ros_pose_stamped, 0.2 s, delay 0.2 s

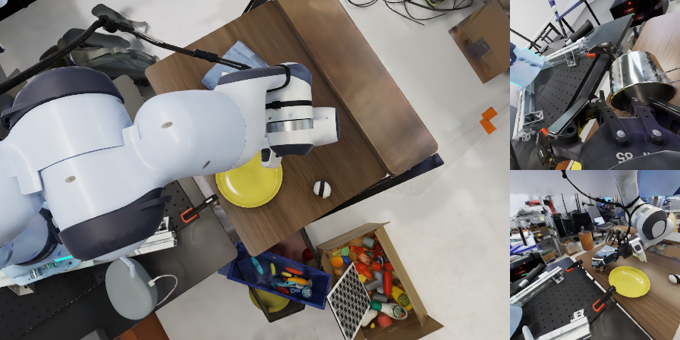R 423 28 66, -75 48 -46, 66 50 -56, 32. Camera 429 -213 906, 7 12 -99, 86 -52 0
pose: {position: {x: 0.4232, y: 0.0275, z: 0.0658}, orientation: {x: -0.500, y: -0.692, z: 0.030, w: 0.520}}
gripper: {position: 0.0325}

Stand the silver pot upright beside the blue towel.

pose: {position: {x: 0.4208, y: 0.0292, z: 0.0685}, orientation: {x: -0.509, y: -0.695, z: 0.025, w: 0.508}}
gripper: {position: 0.0004}
